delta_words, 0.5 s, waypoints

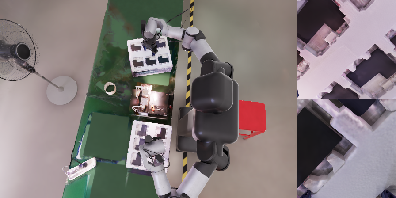R 12 1269 718, 0 100 0, 78 0 -62, 71. L 13 1182 2, 0 100 1, -81 1 -59, 102. Camera 1379, 0 97 26, 100 0 0

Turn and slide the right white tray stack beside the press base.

R right 2 up 1 near 5 ccw 4 close 11 L right 0 open 1
